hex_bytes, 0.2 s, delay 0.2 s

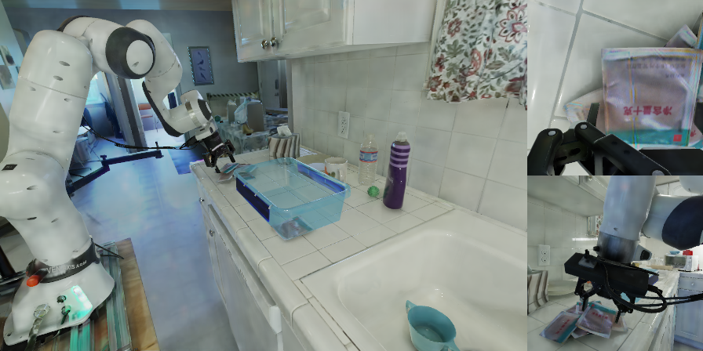R -194 394 1068, 31 95 1, 67 -23 71, 88. Camera 438, -3 38 92, 100 7 0

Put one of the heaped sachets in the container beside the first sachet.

804804803800800800016
